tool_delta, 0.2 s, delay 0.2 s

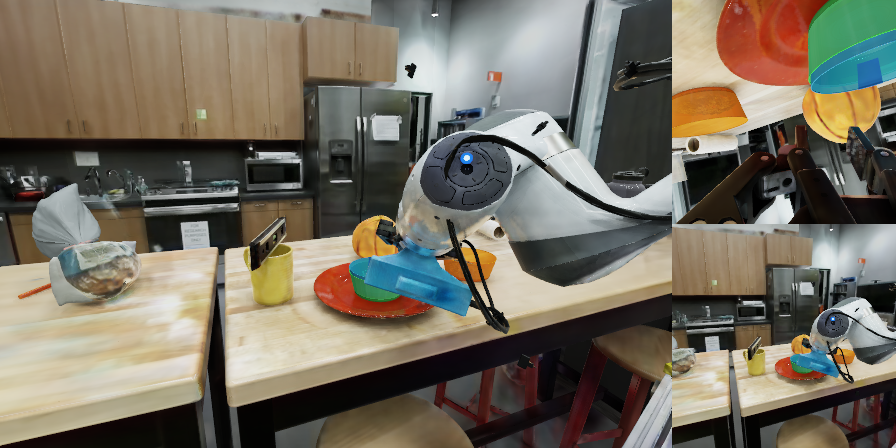R 138 188 558, 9 50 86, -94 -25 24, 34. Camera 299, 0 24 97, 100 1 0

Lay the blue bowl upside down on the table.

R522494541498499499499
